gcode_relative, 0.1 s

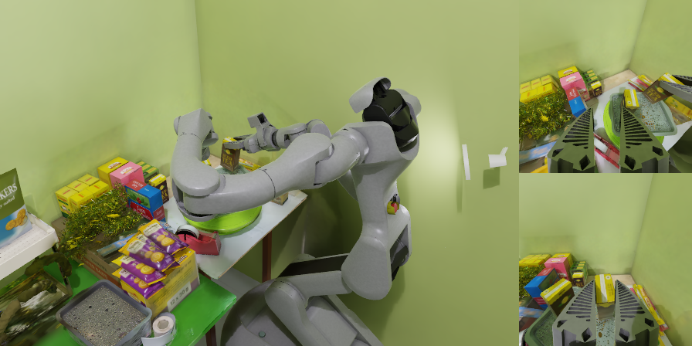R 557 -98 316, 91 -8 -41, -9 -100 0, 44. L 572 130 334, 58 -34 -74, -51 -86 0, 61. Camera -368 1018 1163, 48 -67 -56, -81 -58 0

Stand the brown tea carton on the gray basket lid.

T1 G91 G1 X-2.5 Y2.1 Z0.1 A-0.1 B-0.1 C0.1 S37.0
T2 G91 G1 X0.0 Y0.0 Z0.0 A0.0 B0.0 C0.0 S61.9
